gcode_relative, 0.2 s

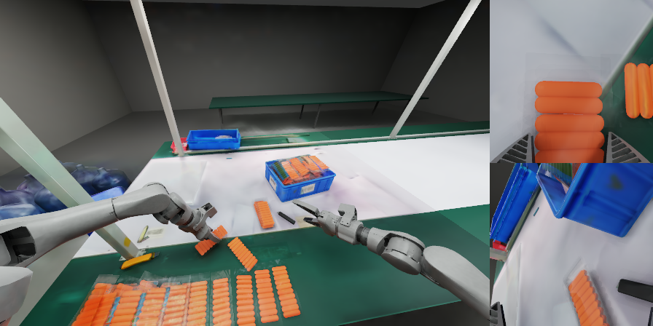R 489 -224 159, 72 52 -45, -14 -53 -84, 119. L 425 194 45, 23 -25 -94, -71 -70 1, 60. Base. Camera 54 24 733, 83 3 -56, 2 -100 -2

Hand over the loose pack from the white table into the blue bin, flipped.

T2 G91 G1 X1.6 Y0.3 Z1.2 A0.0 B-0.2 C0.0 S53.9
